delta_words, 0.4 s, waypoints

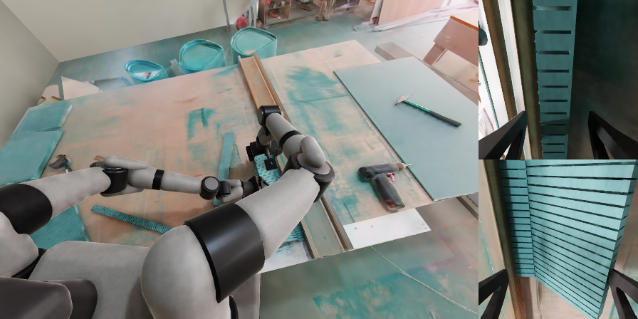R 50 667 424, 4 100 0, -97 4 -22, 90. L 48 695 284, 75 64 16, -62 77 -13, 54. Camera 733, -7 84 53, 100 9 0

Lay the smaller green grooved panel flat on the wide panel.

R right 24 away 2 tipaway 1 cw 1 tipright 3 close 1 L right 2 down 2 cw 1 close 51
